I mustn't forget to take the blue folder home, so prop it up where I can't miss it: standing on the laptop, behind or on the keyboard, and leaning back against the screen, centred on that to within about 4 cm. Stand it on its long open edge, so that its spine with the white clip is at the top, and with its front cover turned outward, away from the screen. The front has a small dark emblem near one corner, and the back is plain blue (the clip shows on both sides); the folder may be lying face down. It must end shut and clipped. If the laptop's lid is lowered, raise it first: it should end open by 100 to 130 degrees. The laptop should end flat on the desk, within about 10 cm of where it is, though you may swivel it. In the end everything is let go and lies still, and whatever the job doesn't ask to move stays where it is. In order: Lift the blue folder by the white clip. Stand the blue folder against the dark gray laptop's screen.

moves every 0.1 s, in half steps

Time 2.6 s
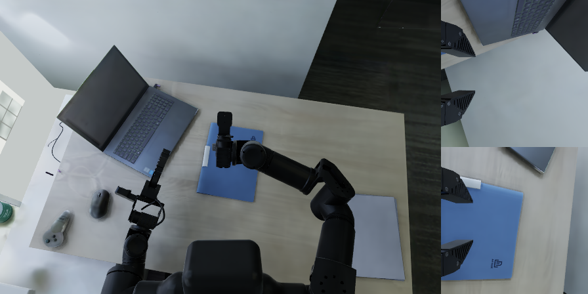C568 R502782366502590543600499496057e575725301 L446770356529502596530405493051e426764208

R434530499510506500492 L513504475497502476491
R438532493506504500494 L511500475499500476494
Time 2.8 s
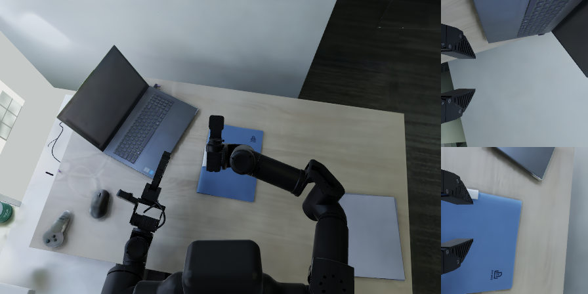C568 R497784367503589546600499494054e571727301 L448770354530501595523403494047e424763207

R462522494e470496507 L503500484499498484500
R468518497504502500494e476490509 L503498488499500486493e470488491
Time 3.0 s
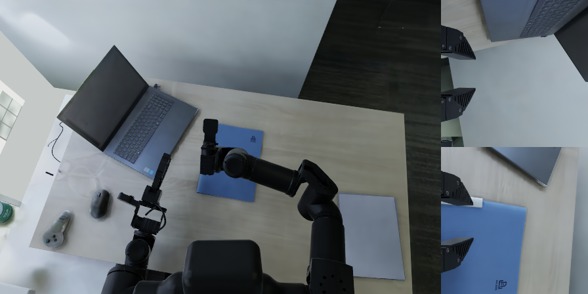C568 R492788366504588547600499493050e566727302 L448770352529499596515401494044e424762205

R470514505508504500495 L503496488499500486494e458486494
R464516498 L509502486497500488500
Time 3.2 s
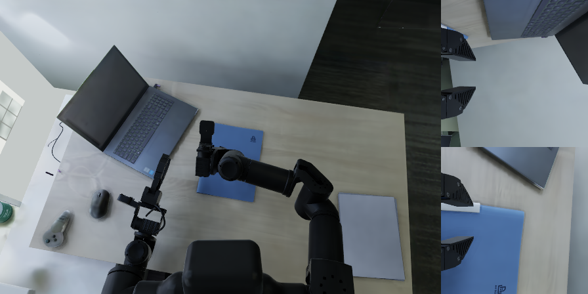C568 R489788366504587549600499492048e564727302 L448769352528498596512401494040e421761205

R472516497502502500500 L507500488497500488500
R484508499 L504498494500500494500e480494499
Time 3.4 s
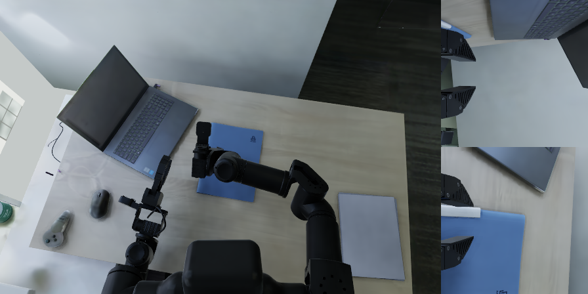C568 R486790366505587549600500491047e561727302 L448770350528497596507400495039e420761204

R486508497502502500500e488484509 L502498496502500496500e474492501
R488508501e488480511 L506500494500502494500
